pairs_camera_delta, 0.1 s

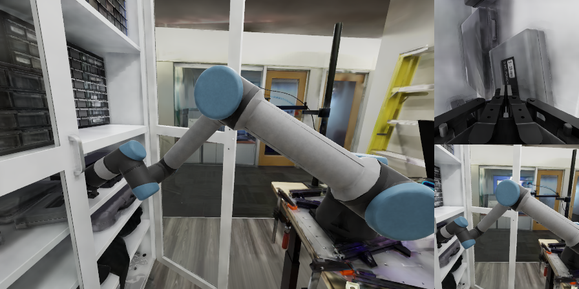R -516 169 569, -85 52 8, 52 83 20, 1. Camera 371, 4 -98 -21

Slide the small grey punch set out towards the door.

position x=-28 y=+12 z=+1 rotation rx=-0.1 ry=+0.1 rz=-0.1 grip=-1
